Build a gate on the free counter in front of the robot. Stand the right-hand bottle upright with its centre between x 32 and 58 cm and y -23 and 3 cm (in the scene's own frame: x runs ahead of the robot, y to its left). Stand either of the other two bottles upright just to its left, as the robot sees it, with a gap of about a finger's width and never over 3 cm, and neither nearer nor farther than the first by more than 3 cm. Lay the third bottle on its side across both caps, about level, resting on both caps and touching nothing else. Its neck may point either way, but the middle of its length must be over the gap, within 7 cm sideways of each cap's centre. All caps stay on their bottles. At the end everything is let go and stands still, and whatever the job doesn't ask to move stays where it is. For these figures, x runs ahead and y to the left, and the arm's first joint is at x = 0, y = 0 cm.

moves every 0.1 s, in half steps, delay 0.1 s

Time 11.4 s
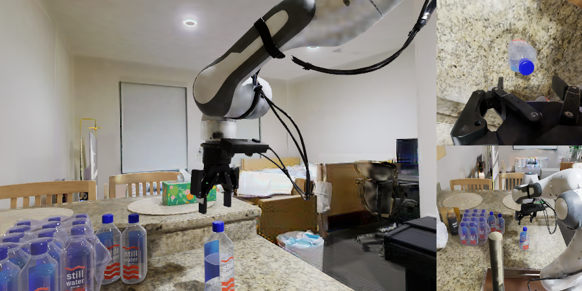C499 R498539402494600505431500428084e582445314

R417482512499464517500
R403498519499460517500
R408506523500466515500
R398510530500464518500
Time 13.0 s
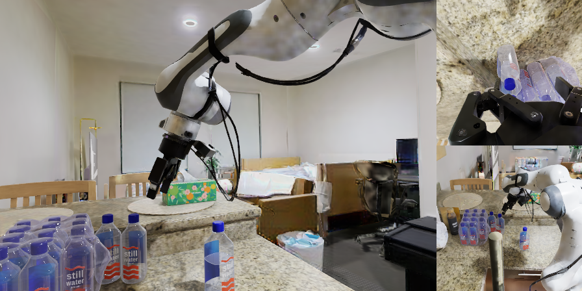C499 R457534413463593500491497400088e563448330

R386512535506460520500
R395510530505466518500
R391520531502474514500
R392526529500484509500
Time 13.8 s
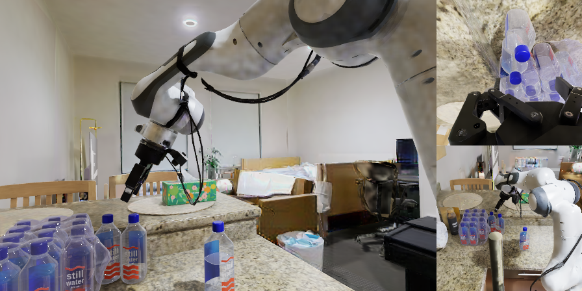C499 R435536419455589496511502401088e549455340

R441534508496494505500
R446532503496496505500
R453528502496496505500
R455526501496496505500
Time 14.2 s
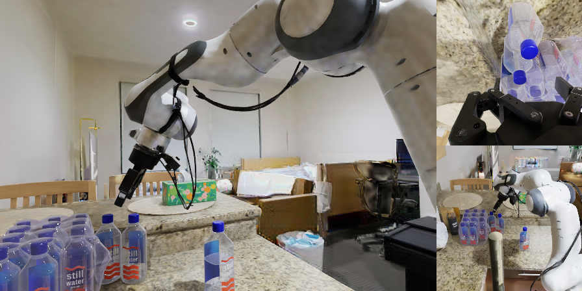C499 R431540420455589496512501401088e545458343

R458526500497496505500
R458528500497498505500
R459528498497498505500
R460528501497498505500
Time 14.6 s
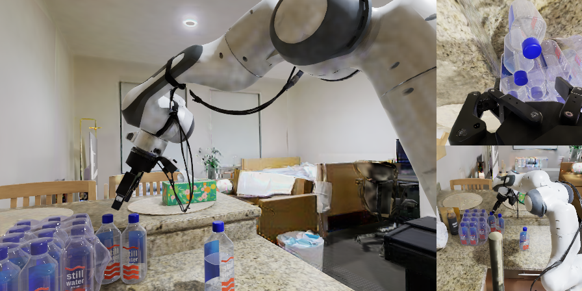C499 R429542420456590495513501401088e544459344

R462524500497498505500
R466518502497498505500
R468514503497498507500
R469512501497498507500
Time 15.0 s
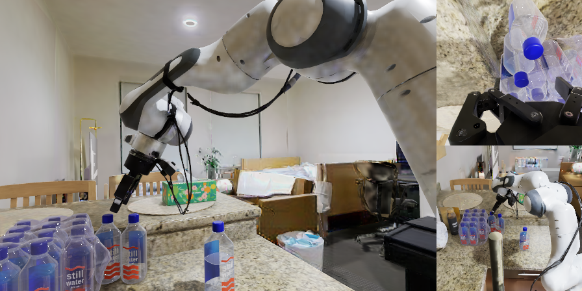C499 R428543420456590495513501401088e543460344

R469514501497498505500
R471514502497498505500
R475514502
R481512502
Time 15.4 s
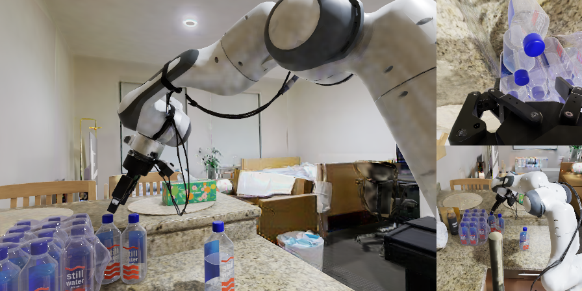C499 R426544420455589494513500401088e542461345

R490506502
R496500500
R500494500
R503494499
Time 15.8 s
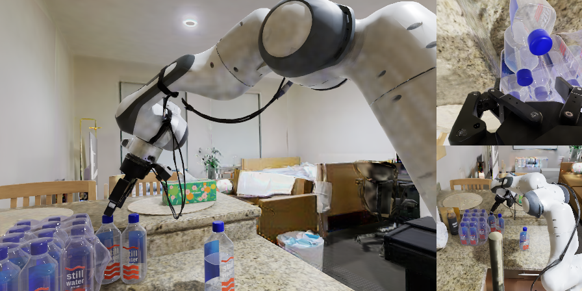C499 R424545421454588493514500401088e540463346

R504496497
R506498496
R506500496
R506500496
R506500496
R506500496
R506500496
R491526496500500500460
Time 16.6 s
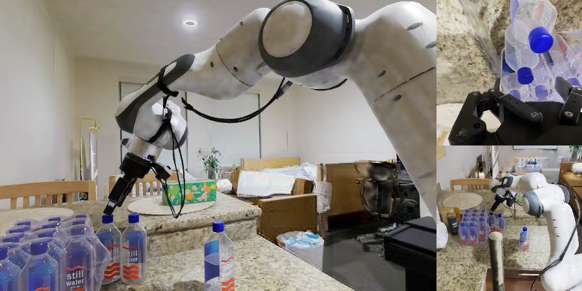C499 R424545421453588493514500401088e540463346

R475552497500500500460
R472556498500500500460
R475544502502500501460
R481526507502500501460
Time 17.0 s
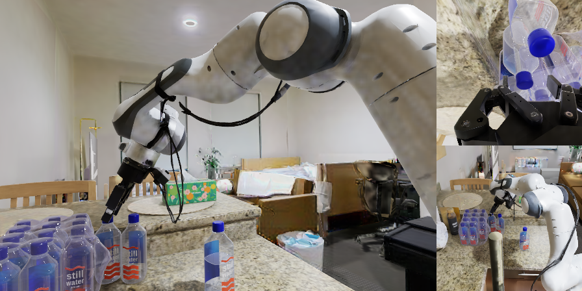C499 R422549420454588493514499401062e539464347

R489508508502500501460
R491496509501500503460
R491494509501500503461
R494496508502500501469
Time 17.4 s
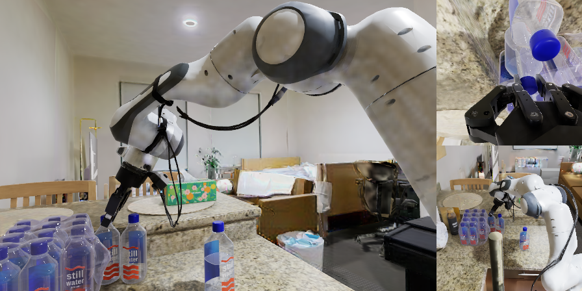C499 R421551420454588493514500401030e538465347

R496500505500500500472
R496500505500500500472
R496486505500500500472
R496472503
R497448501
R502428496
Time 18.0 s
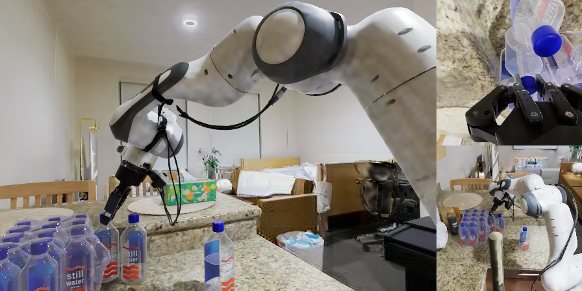C499 R421549420453588494514500401028e538464347

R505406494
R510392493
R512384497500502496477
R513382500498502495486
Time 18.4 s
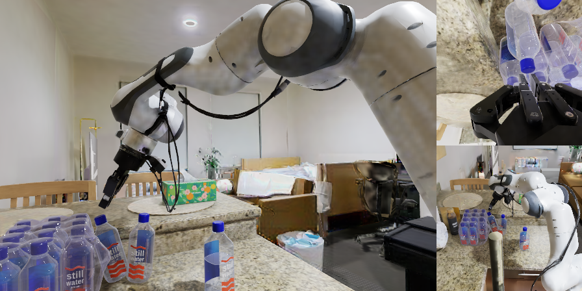C499 R419537419451587493515501401009e540462345

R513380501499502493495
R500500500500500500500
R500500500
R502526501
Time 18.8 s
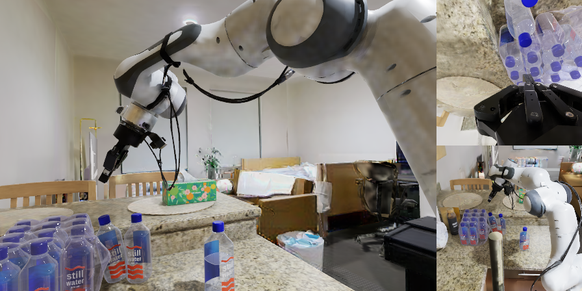C499 R420522418450586493515501401000e542460344

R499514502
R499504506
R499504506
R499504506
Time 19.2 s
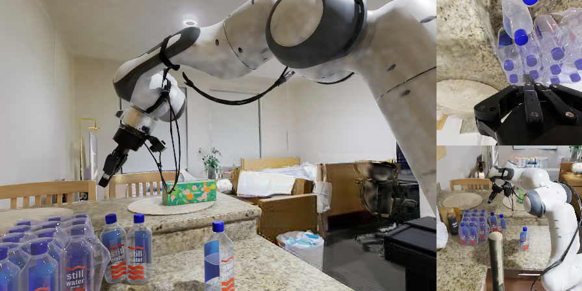C499 R420524418451587492516500401000e542460344

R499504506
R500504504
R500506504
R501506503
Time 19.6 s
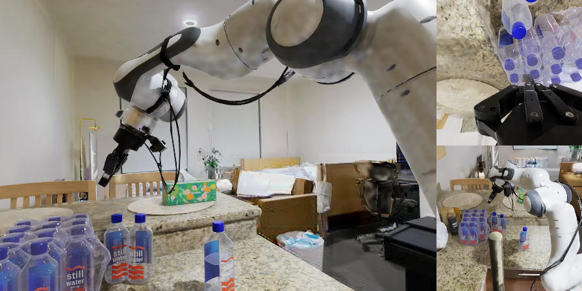C499 R420524418450586493515500401000e542460344

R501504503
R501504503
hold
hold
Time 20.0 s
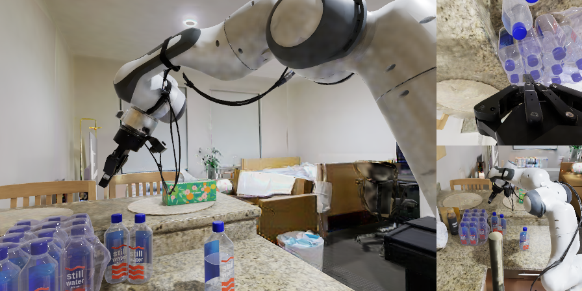C499 R420525418450587493515500401000e542460344

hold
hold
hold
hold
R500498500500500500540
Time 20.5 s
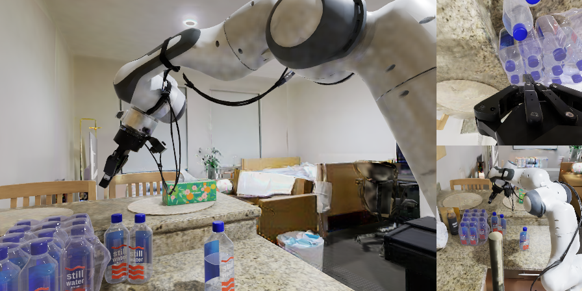C499 R420525418451587493515501401000e542460344

R500498500500500500540
R516514503498500499540
R532532508499500497540
R550554512499500497540
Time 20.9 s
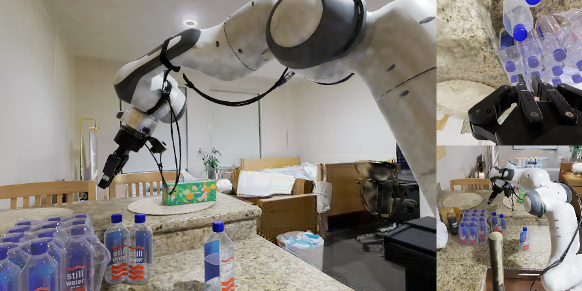C499 R420526419451587493515501401024e542460345

R556562513499500497540
R557558507498500499540
R543534498497500501540
R529524489497500501533
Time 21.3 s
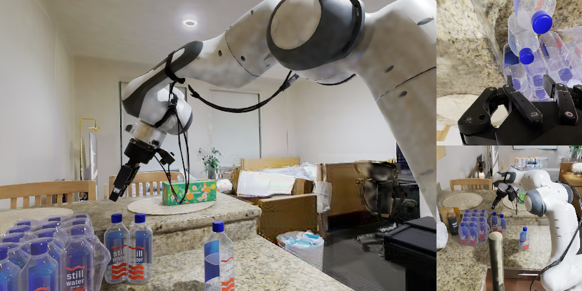C499 R427536423454588494514501401059e543460346

R520518485498500504525
R516516485498500504516
R514516484498500504507
R513510486
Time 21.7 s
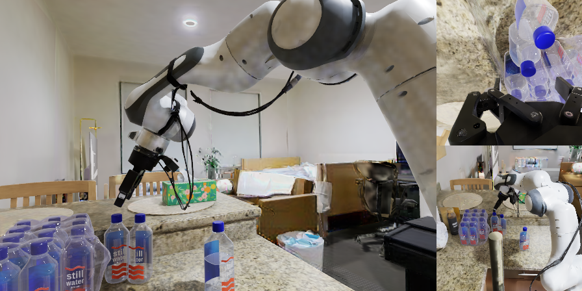C499 R430541424455589494514501401088e544460346

R507506486496500505500
R504506486496500505500
R500506487496500505500
R497510488
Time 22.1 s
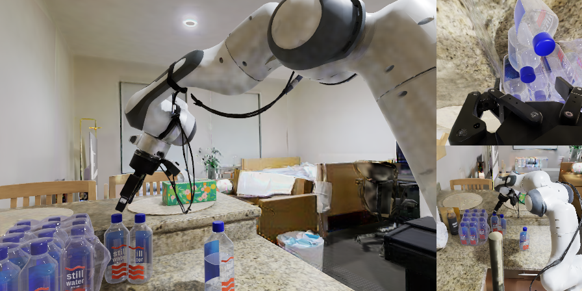C499 R431543423455589494514501401088e544460346

R496508489
R497504492
R496500494
R495498496
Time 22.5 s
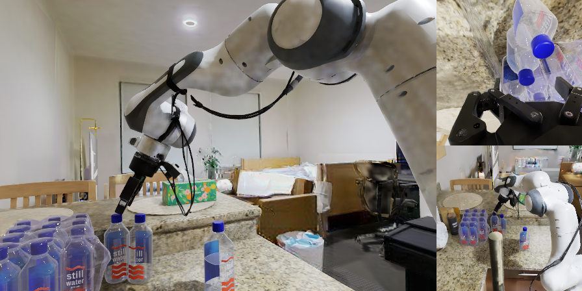C499 R431545422456589494514500401088e544460346

R495498496
R497498496
hold
hold
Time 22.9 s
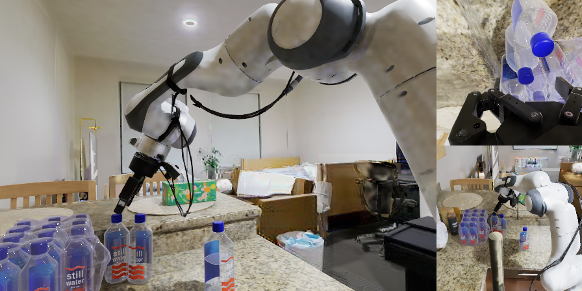C499 R430545422454588493514500401088e544460346

hold
hold
hold
R490526498500502500460
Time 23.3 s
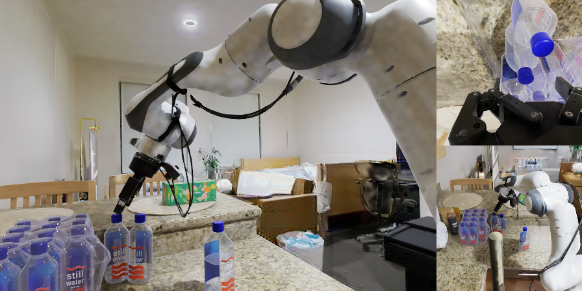C499 R430545422453588493514499401088e543460346

R475552497500502500460
R471558495500500500460
R474546494501500498460
R481524498500500500460
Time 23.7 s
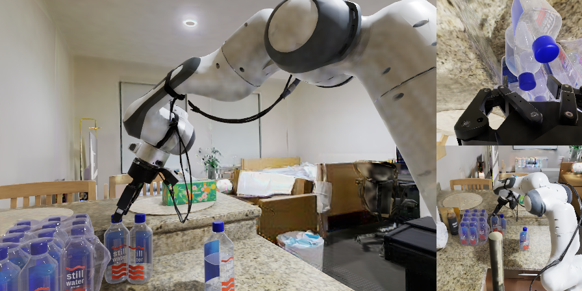C499 R429550421453588493513499401062e542461346

R487504500500500500460
R493492501500500500460
R493490501502500501461
R494494499500498500468
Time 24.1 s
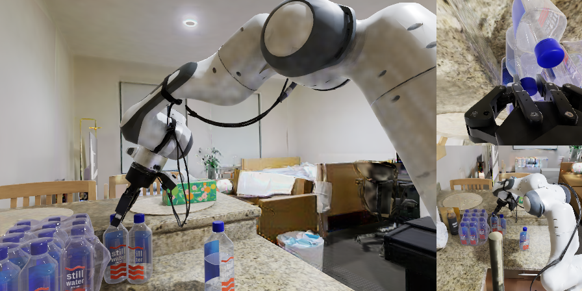C499 R427551421453588493513500401030e541462347

R496500498498498499471
R496500498498500499471
R497488496498500499471
R497478496
R498460495
R498442495
